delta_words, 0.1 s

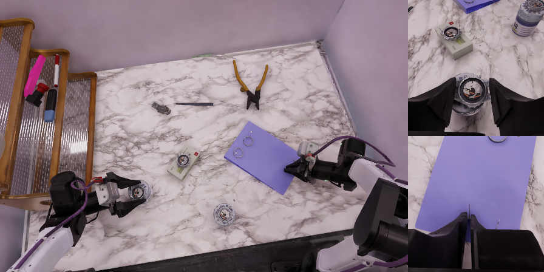R 262 864 249, -82 47 33, 36 -1 93, 5. L -202 800 163, 91 21 35, 36 0 -93, 49. Camera 891, -1 92 39, 100 1 0

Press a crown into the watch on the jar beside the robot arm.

R up 8 tipaway 0 close 5 L up 17 tipnear 1 close 41
